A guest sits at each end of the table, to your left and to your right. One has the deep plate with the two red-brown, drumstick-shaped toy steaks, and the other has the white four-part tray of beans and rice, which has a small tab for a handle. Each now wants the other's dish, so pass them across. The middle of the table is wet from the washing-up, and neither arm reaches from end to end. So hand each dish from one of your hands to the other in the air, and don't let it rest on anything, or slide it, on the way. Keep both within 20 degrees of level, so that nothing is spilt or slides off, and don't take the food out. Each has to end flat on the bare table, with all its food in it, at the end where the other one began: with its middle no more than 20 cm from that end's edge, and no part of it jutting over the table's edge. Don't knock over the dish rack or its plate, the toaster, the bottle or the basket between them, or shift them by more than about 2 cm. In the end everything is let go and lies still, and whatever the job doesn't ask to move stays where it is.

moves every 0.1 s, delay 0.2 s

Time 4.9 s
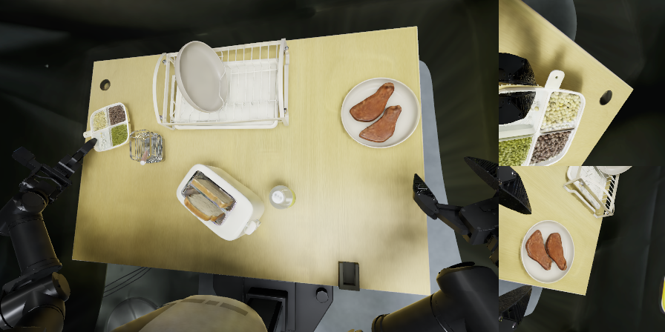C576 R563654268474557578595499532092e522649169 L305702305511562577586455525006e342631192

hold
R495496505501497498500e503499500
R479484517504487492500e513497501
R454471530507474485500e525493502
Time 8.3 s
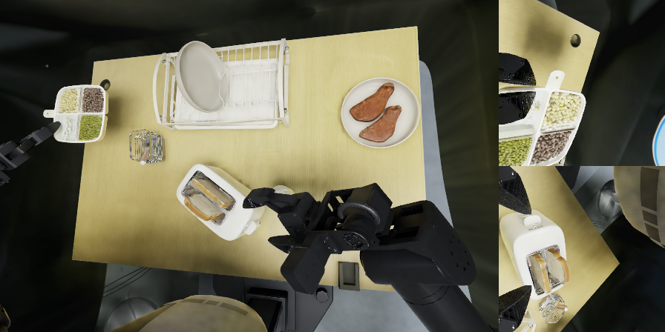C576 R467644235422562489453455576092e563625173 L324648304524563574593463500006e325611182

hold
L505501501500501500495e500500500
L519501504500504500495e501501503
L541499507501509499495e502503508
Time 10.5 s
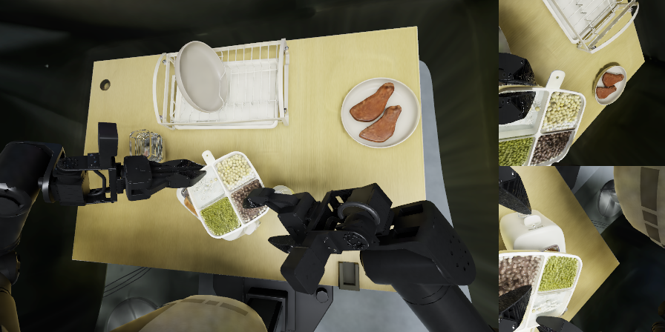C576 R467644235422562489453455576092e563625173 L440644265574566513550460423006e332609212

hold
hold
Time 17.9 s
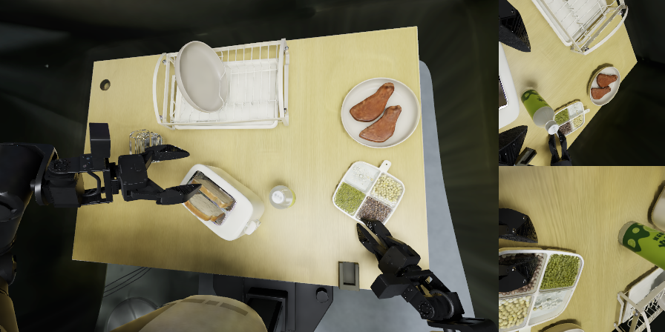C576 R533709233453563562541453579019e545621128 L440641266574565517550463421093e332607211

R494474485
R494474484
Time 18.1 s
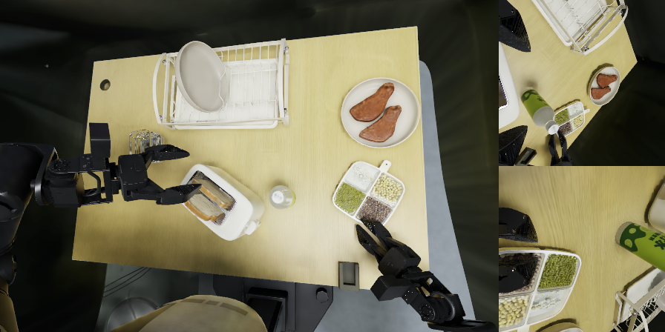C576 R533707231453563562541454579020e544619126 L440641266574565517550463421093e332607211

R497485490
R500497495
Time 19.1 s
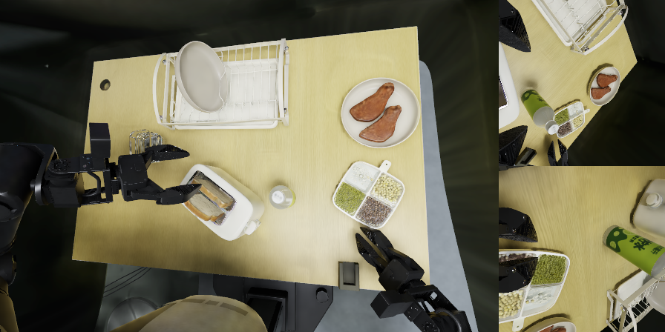C576 R531699227453564561541454579020e542614120 L440641266574565517550463421093e332607211

R501507564504514506500e496534527
R498505579505516507500e496539536
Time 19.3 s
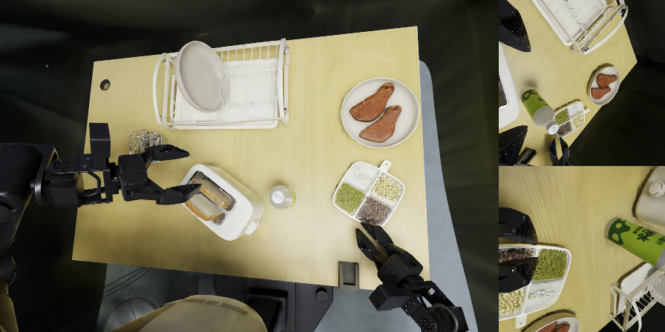C576 R532700233456562565546454576020e542616122 L440641266574565517550463421093e332607211

R494503587505516508500e496540544
R490500589504515508500e495539551
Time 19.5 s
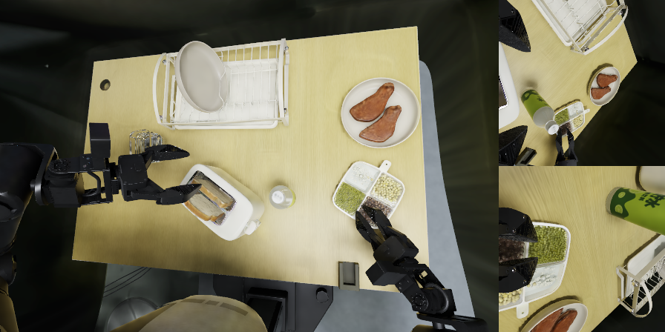C576 R533702246462559571557455569020e541623127 L440641266574565517550463421093e332607211

R487497587503514507500e494534554
R483492582502512506500e495528555
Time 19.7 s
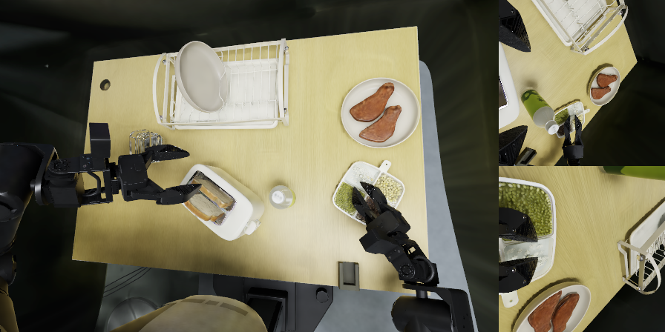C576 R533704263468556576567457560020e540631136 L440641266574565517550463421093e332607211

R481490572501509505500e496522553
R482488560500507503500e496515547
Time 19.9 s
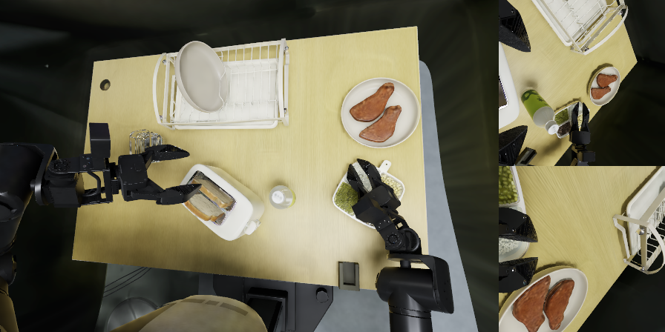C576 R531704280474554580575460552020e539637147 L440641266574565517550463421093e332607211

R485489545500505502500e497510537
R489490528e498505523
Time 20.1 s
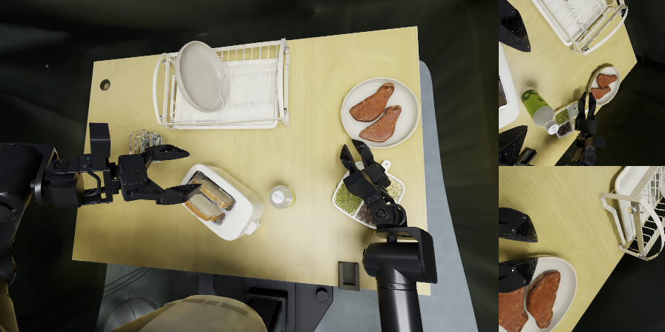C576 R527703293478554581580462547020e538641156 L440641266574565517550463421093e332607211

R495496512e499502510
R499500503
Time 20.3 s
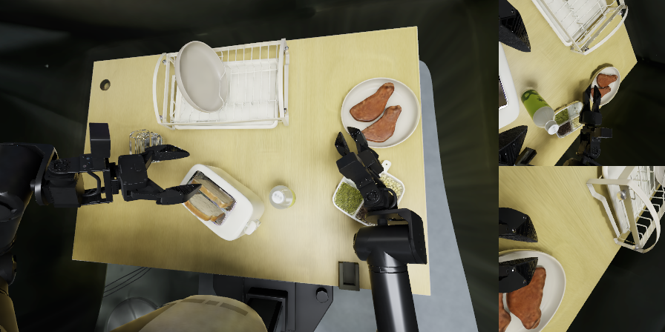C576 R525700301479553582582463544020e537643163 L440641266574565517550463421093e332607211

hold
hold
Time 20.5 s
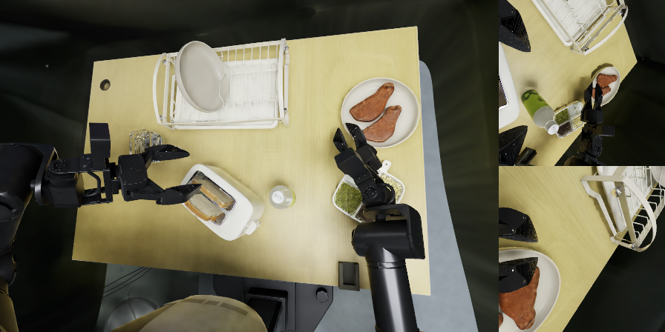C576 R524700302479553582582463544020e537643164 L440641266574565517550463421093e332607211

hold
R500498500
R500497498
R502501499
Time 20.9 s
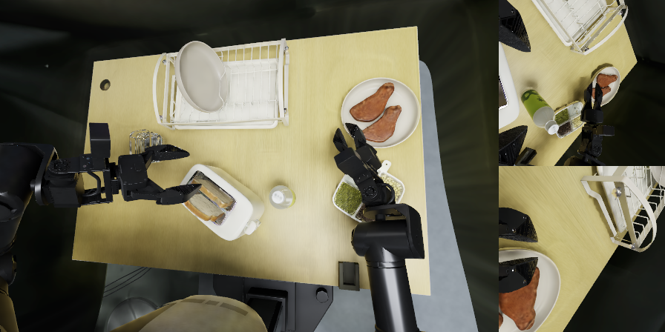C576 R524700302479553582582464544020e537643164 L440641266574565517550463421093e332607211

R504508500
R505511501
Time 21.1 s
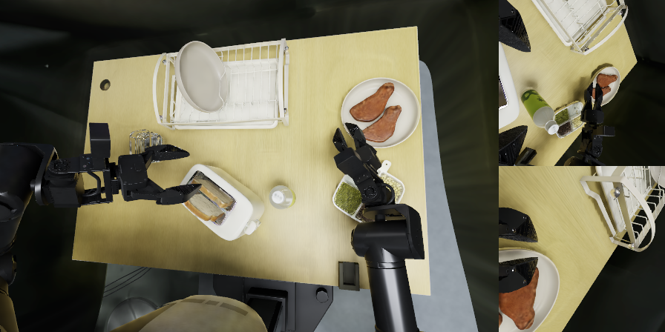C576 R524699302479553582582463544020e537643164 L440641266574565517550463421093e332607211

R504509502
R504509503
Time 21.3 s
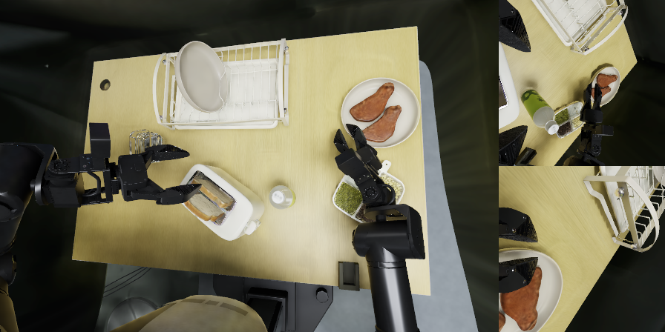C576 R525701302479553582582463544020e537643165 L440641266574565517550463421093e332607211

R504511503
R503510503
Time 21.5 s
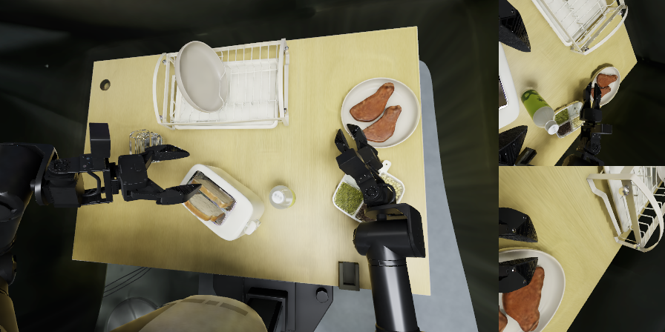C576 R526703302479553582582463544020e537644165 L440641266574565517550463421093e332607211

R503509502
R502506502
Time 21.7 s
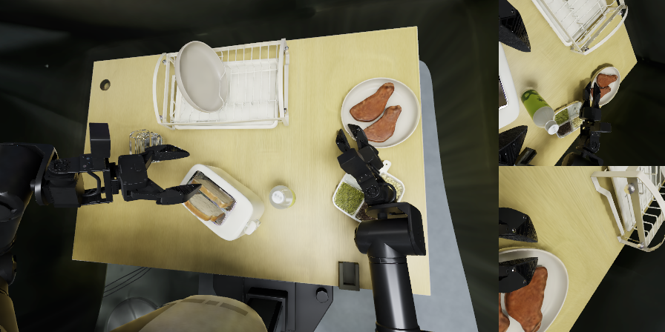C576 R526706303479553582582463544020e537644166 L440641266574565517550463421093e332607211

R501502501500500500479
R499499501500500500479
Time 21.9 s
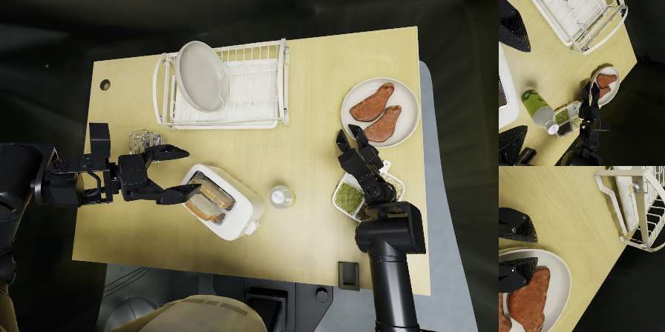C576 R527707303479553582582463544020e537644167 L440641266574565517550463421093e332607211

R499499501500500500487
R499498501500500500495
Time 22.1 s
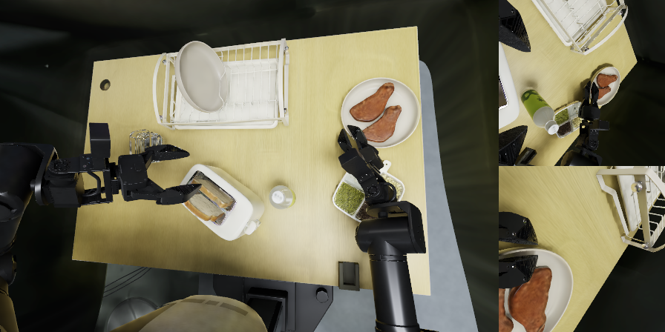C576 R527708303480554582582463544010e537644167 L440641266574565517550463421093e332607211

R499498501500500500495
R499498501501500500495
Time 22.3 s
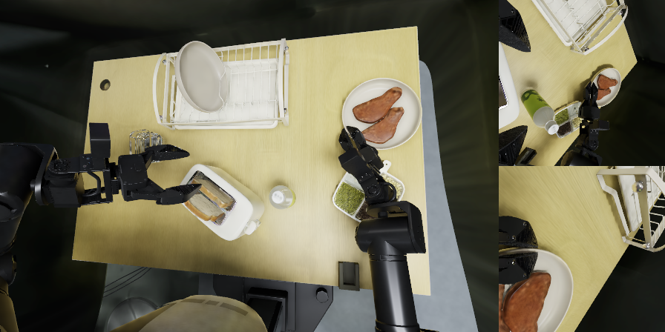C576 R527708303480554582582464544006e537644167 L440641266574565517550463421093e332607211

R499492501
R500487501
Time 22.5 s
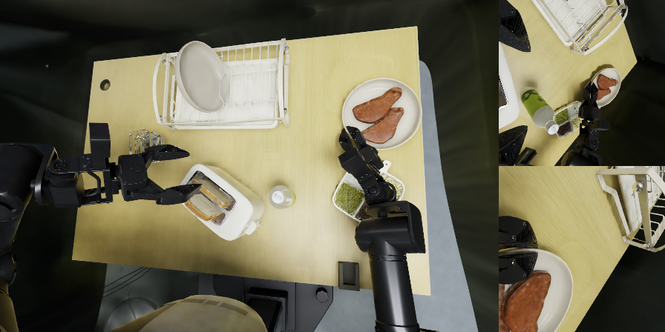C576 R527708303480554582582464544006e537644167 L440641266574565517550463421093e332607211

R501479501
R503473500
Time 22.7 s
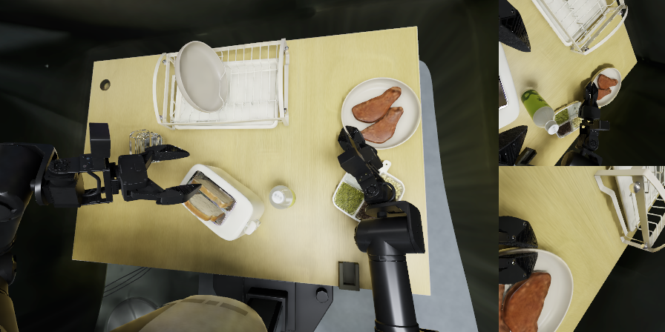C576 R526707303480554582582464544006e537644167 L440641266574565517550463421093e332607211

R503481500
R502492501
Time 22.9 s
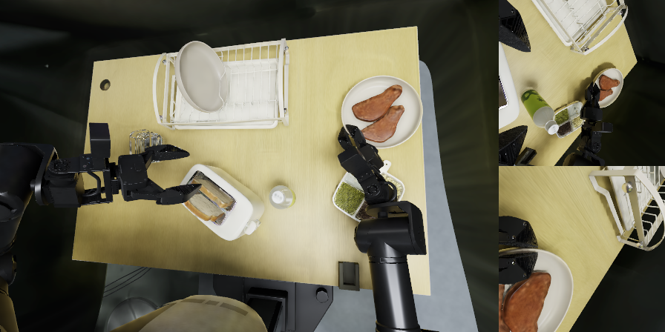C576 R526703303480554582582464544006e537644166 L440641266574565517550463421093e332607211

R502500499
hold
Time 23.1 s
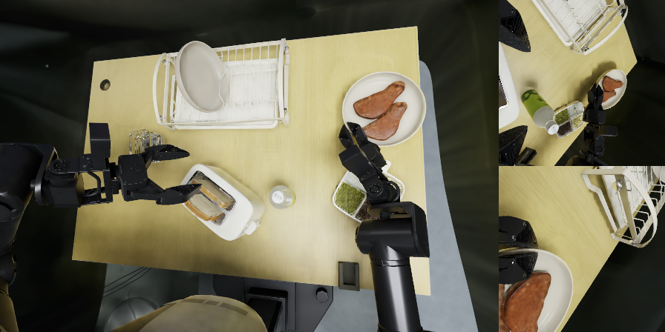C576 R527699303480553582582463544006e538643165 L440641266574565517550463421093e332607211

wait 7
R503496499e503498499
R509483495500498500495e512493494
R515465489500495500495e522486488
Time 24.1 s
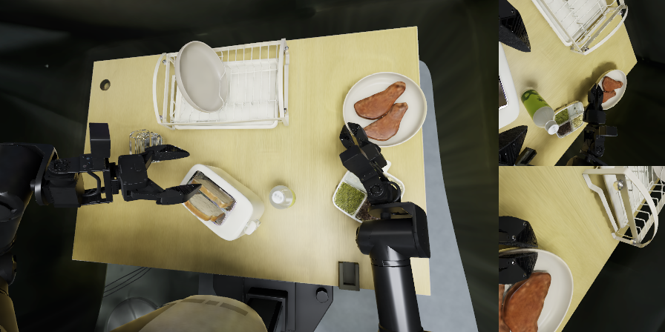C576 R527699303480553582582464544006e539643165 L440641266574565517550463421093e332607211

R516448484501492500495e531478483
R507436479501488500495e537471481
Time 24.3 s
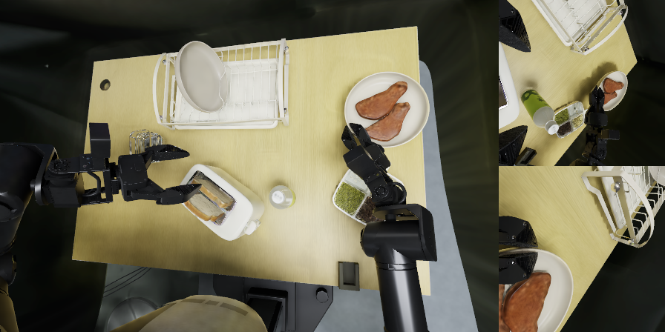C576 R529695301477554581581465546006e542641163 L440641266574565517550463421093e332607211

R491430473500484499495e539465483
R473430467499480497495e538461486
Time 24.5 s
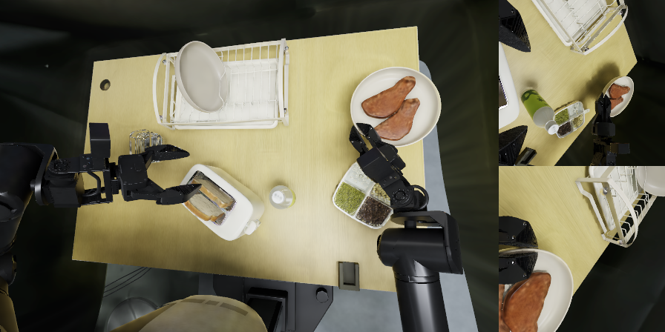C576 R531683298471553579578465552006e548636160 L440641266574565517550463421093e332607211

R456437461497476496495e535459491
R448448455496475496495e531460496
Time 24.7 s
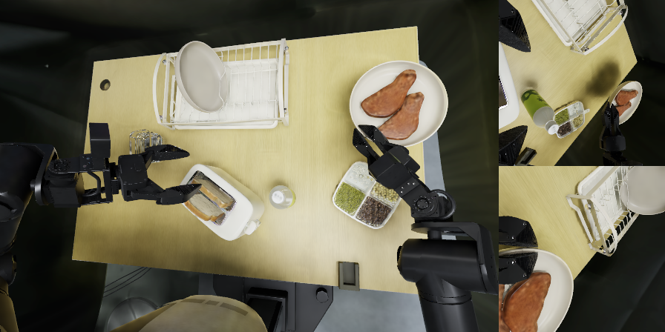C576 R528669292461554575571465562006e556629157 L440641266574565517550463421093e332607211

R449461454495477497495e525465498
R459476459495482497495e518473500
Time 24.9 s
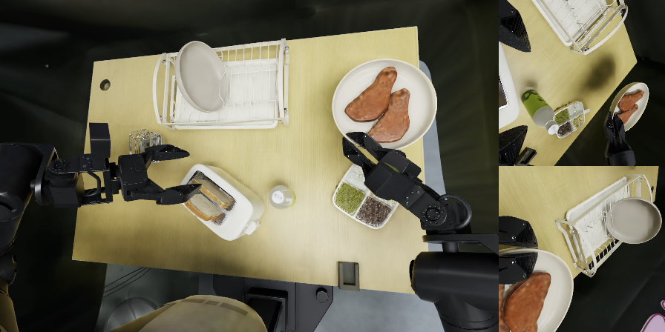C576 R518657283450557565558466574006e563620156 L440641266574565517550463421093e332607211

R475487474497489497495e510484501
R491496490499496499495e504494501
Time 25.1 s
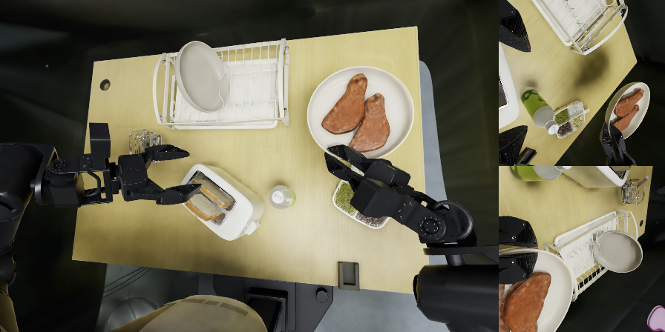C576 R507649273441560554544468584006e568614155 L440641266574565517550463421093e332607211

hold
R502501501
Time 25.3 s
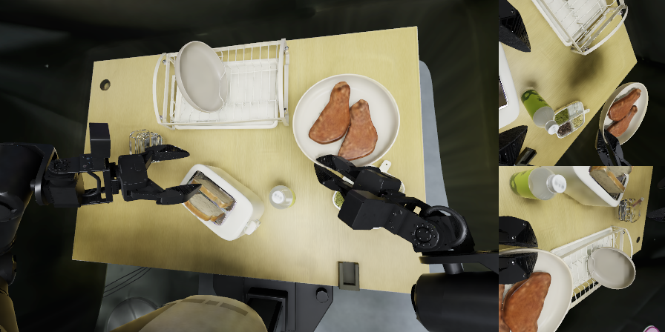C576 R503647269439562549538469587006e570611156 L440641266574565517550463421093e332607211

R502500501
R502500501
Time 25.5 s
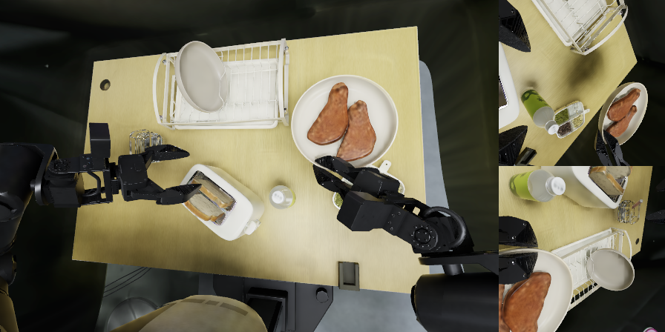C576 R503647268439562549538469587006e570611155 L440641266574565517550463421093e332607211

hold
hold
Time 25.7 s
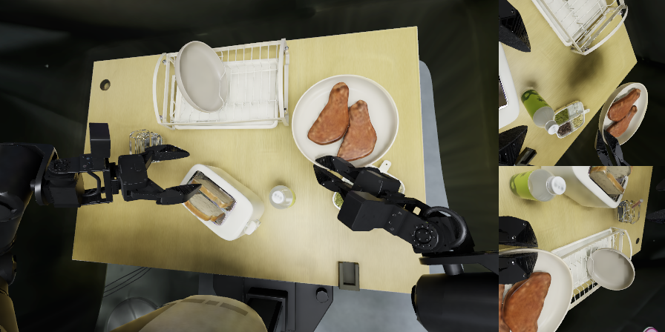C576 R503647268439562549538469587006e570611155 L440641266574565517550463421093e332607211

R494499498500498500495e501500503
R477497491500491502495e501502508
R454493481500482504495e501505515
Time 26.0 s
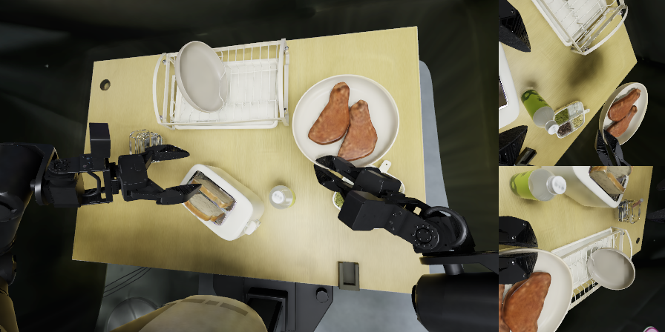C576 R503647268439562549538469587006e570611156 L440641266574565517550463421093e332607211

R440491470500475505495e501507521
R434490459501470504495e501507525
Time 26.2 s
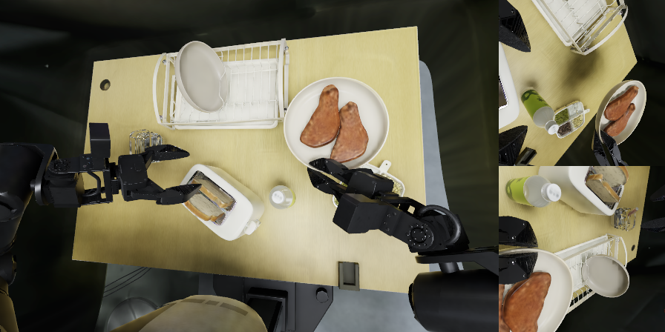C576 R497646266433561543531470590006e570611157 L440641266574565517550463421093e332607211

R437490448501466503495e501506527
R445491440501464503495e501504528
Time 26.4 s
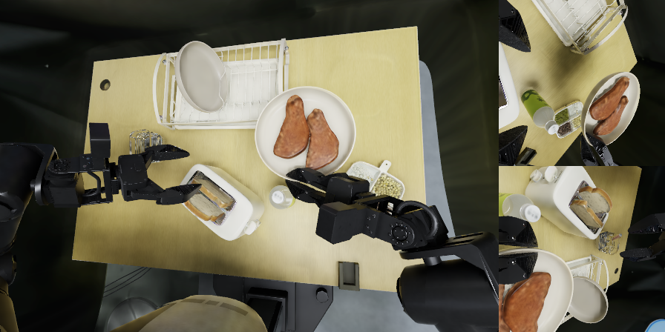C576 R484645258424558529514470595006e570613162 L440641266574565517550463421093e332607211

R457494438502466501495e501502527
R472498442502469499495e501500524
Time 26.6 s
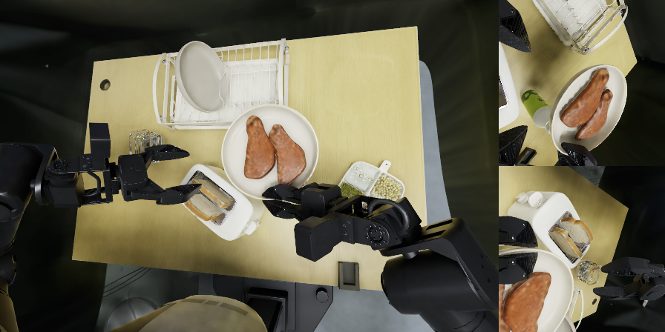C576 R471642246418556509490470595006e570614167 L440641266574565517550463421093e332607211

R482499448501473499495e501499521
R491501461501479499495e501498517
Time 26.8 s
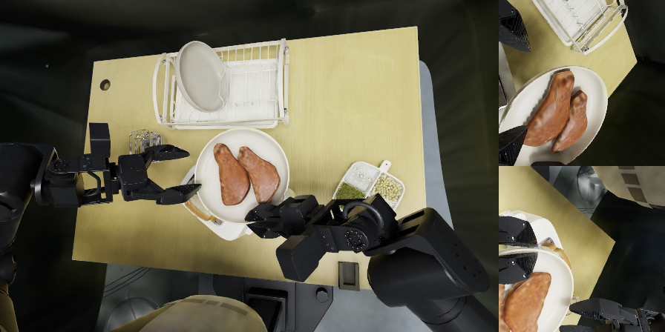C576 R464641233417556490468469589006e570614172 L440641266574565517550463421093e332607211

R497502477501487499495e501498510
R500501492501496499495e500499504
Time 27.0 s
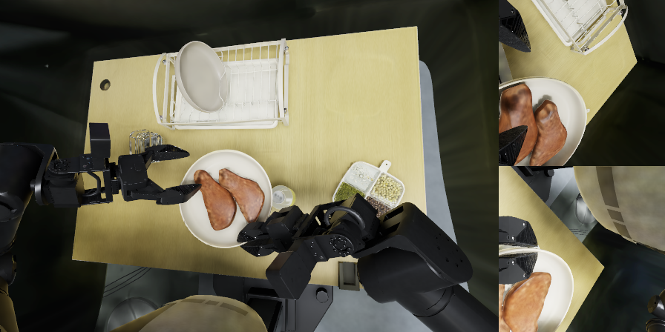C576 R461641223421556476452468582006e571614176 L440641266574565517550463421093e332607211

hold
hold
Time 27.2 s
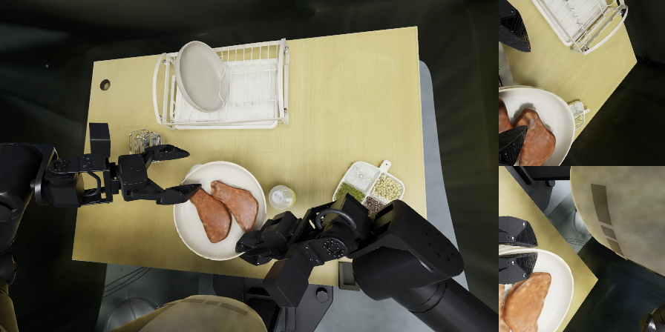C576 R460641220423557471446468578006e571614178 L440641266574565517550463421093e332607211

hold
hold
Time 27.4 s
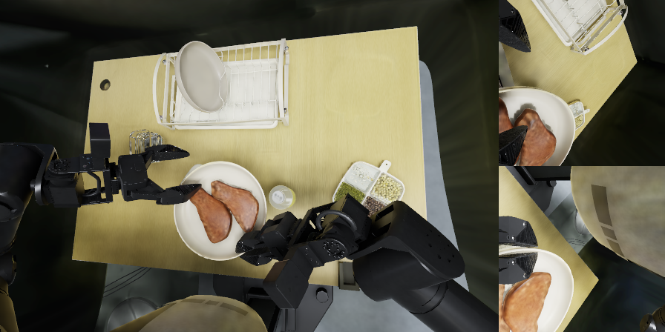C576 R461641220423557471446467578006e571614178 L440641266574565517550463421093e332607211

L499501499500500500460
L498502497500500500460
